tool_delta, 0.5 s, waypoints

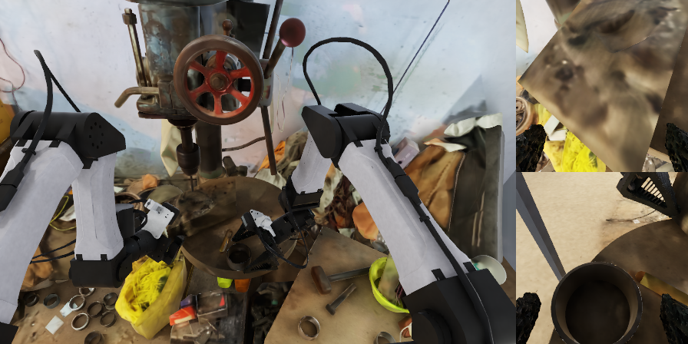R -6 600 411, -83 46 -32, -35 1 94, 94. L -202 590 470, 30 51 80, 86 20 -46, 94. Camera 623, 3 63 77, 100 -6 0

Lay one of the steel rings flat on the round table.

R501499502500499499500 L501500500500500500500
